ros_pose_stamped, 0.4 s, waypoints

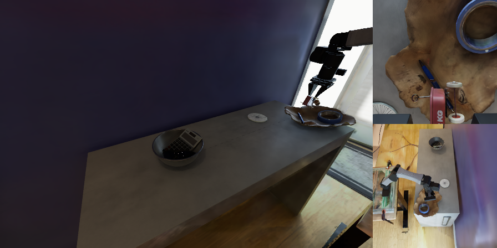R 431 -103 146, 8 -2 -100, -99 -8 -7, 17. Camera 129 759 431, 75 -41 -51, -50 -87 -3
pose: {position: {x: 0.4314, y: -0.1034, z: 0.1458}, orientation: {x: -0.736, y: 0.676, z: -0.033, w: 0.020}}
gripper: {position: 0.0175}

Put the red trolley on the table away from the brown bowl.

pose: {position: {x: 0.4463, y: -0.0348, z: 0.1413}, orientation: {x: -0.842, y: 0.528, z: -0.103, w: 0.036}}
gripper: {position: 0.0000}
